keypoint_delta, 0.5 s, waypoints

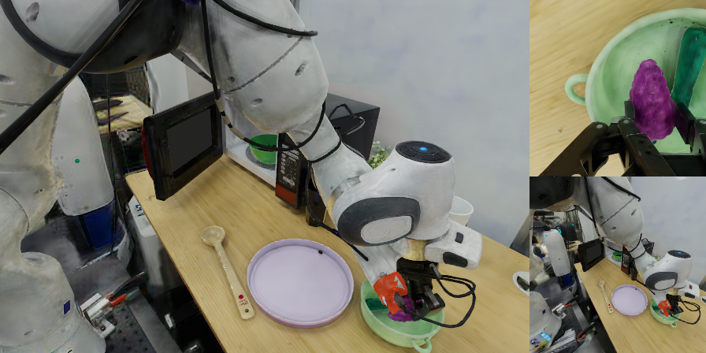R 289 510 382, 20 98 3, -15 0 99, 42. Camera 572, 0 50 86, 100 -1 0

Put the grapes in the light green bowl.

R503519500504500486499500514
